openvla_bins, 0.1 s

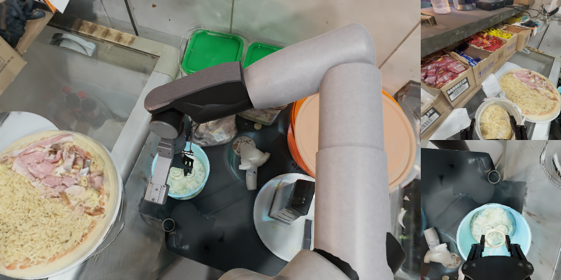R -90 81 779, -3 49 87, -96 -26 11, 40. L -541 320 339, -25 -49 84, 95 -30 11, 70. Camera 885, 0 -38 -92

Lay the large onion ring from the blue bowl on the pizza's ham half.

128 128 128 128 128 128 137 128 128 128 128 128 128 255
